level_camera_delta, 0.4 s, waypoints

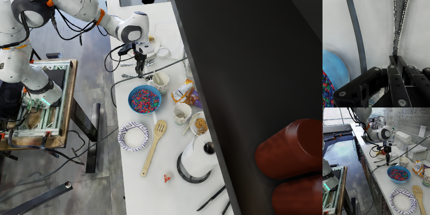R -114 984 708, -7 92 -39, 18 39 90, 9. Camera 1010, 1 89 45, 100 -1 0

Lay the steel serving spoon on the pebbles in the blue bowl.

R494411542499501501491
